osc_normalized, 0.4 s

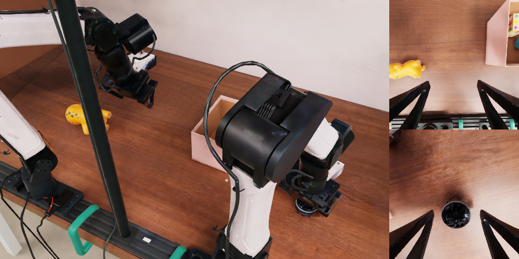R 265 -328 31, 25 -7 -97, -27 -96 0, 80. L 260 140 173, 35 0 -94, 0 -100 0, 85. Camera -318 -332 717, 66 35 -66, 46 -89 0

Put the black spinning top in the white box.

[0.001, 0.000, 0.006, 0.000, 0.000, 0.000, -0.63, 0.000, 0.000, 0.000, 0.000, 0.000, 0.000, -0.70]
